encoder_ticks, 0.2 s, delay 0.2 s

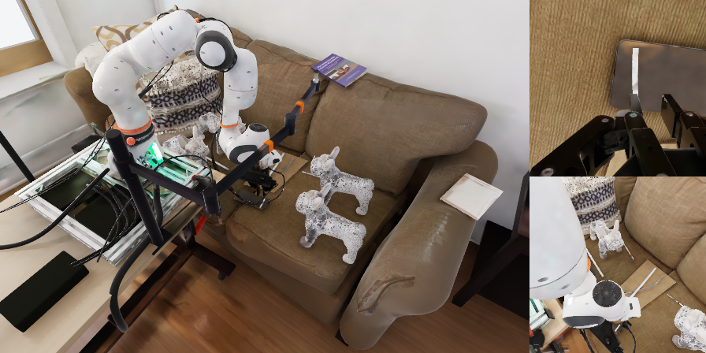R joints -50 59 -7 -126 -22 187 -42, 253 -375 79, -4 -7 -100, -18 98 -6, 25. Camera -531 -898 1138, 59 38 -71, 55 -84 0
1484,2721,1963,617,1793,4181,1571,25

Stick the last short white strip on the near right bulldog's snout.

1484,2750,1942,624,1782,4221,1554,25
